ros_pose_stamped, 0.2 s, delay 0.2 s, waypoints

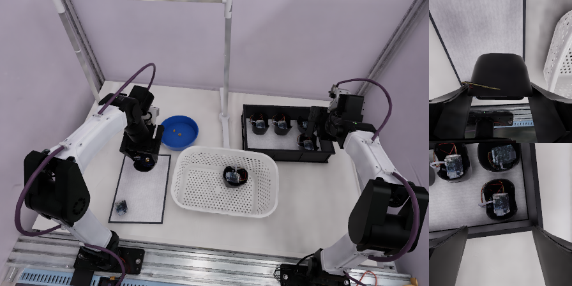R 438 -333 168, 72 -5 -69, -6 -100 0, 78. L 294 245 144, 19 -3 -98, -3 -100 3, 67. Camera -128 1 874, 56 3 -83, 9 -100 3
right_pose: {position: {x: 0.4377, y: -0.3331, z: 0.1684}, orientation: {x: 0.920, y: -0.029, z: 0.390, w: 0.014}}
right_gripper: {position: 0.0776}
left_pose: {position: {x: 0.2941, y: 0.2448, z: 0.1435}, orientation: {x: 0.995, y: -0.016, z: 0.094, w: 0.015}}
left_gripper: {position: 0.0673}

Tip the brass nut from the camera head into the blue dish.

right_pose: {position: {x: 0.4371, y: -0.3332, z: 0.1686}, orientation: {x: 0.920, y: -0.031, z: 0.390, w: 0.013}}
right_gripper: {position: 0.0767}
left_pose: {position: {x: 0.4191, y: 0.1962, z: 0.1635}, orientation: {x: 0.927, y: -0.128, z: 0.350, w: 0.044}}
left_gripper: {position: 0.0550}
